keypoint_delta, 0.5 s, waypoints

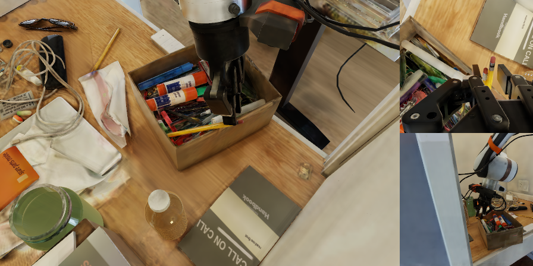R 53 424 250, 18 92 -34, -32 -27 -91, 28. Camera 572, 0 89 45, 100 0 0

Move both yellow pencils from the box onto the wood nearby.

R502514493497501499497500499
